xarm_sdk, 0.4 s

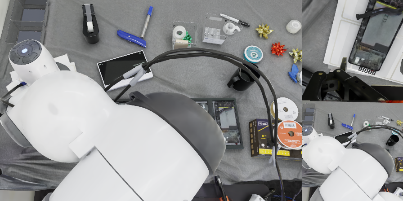R 442 421 73, 0 2 -100, 84 54 1, 87. Camera 154 182 899, 35 -7 -93, -1 -100 7
arm.set_servo_cartesian([442.0, 421.1, 73.4, 179.4, -1.0, 122.7])
arm.set_gripper_position(834)

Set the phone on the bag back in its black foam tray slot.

arm.set_servo_cartesian([435.3, 454.6, 44.1, 180.0, 0.3, 109.1])
arm.set_gripper_position(840)
